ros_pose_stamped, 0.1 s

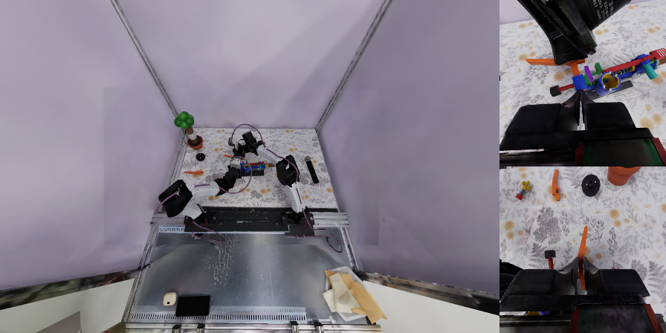R 401 108 113, 6 84 -54, 100 -8 -2, 13. L 309 77 107, 92 -20 -34, -21 -98 1, 0. Camera -175 -4 972, 50 0 -87, 1 -100 0
right_pose: {position: {x: 0.4014, y: 0.1081, z: 0.1131}, orientation: {x: -0.648, y: -0.592, z: -0.346, w: 0.332}}
right_gripper: {position: 0.0130}
left_pose: {position: {x: 0.3092, y: 0.0771, z: 0.1070}, orientation: {x: 0.815, y: -0.085, z: 0.569, w: 0.066}}
left_gripper: {position: 0.0000}

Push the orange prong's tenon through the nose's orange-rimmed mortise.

right_pose: {position: {x: 0.3834, y: 0.1090, z: 0.1103}, orientation: {x: -0.651, y: -0.596, z: -0.319, w: 0.345}}
right_gripper: {position: 0.0000}
left_pose: {position: {x: 0.3092, y: 0.0772, z: 0.1070}, orientation: {x: 0.815, y: -0.085, z: 0.570, w: 0.065}}
